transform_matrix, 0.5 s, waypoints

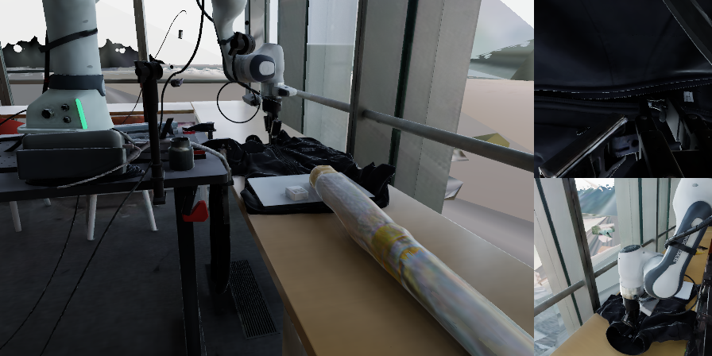R 583 234 55, 1 0 -100, -4 100 0, 20. Camera 243 -1041 357, 23 92 -32, 97 -24 1
matrix: -0.999 -0.036 0.015 0.583 -0.036 0.999 0.000 0.234 -0.015 -0.001 -1.000 0.055; gripper: 0.020

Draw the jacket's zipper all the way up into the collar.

matrix: -1.000 -0.005 -0.002 0.587 -0.005 1.000 0.003 0.281 0.002 0.003 -1.000 0.048; gripper: 0.000
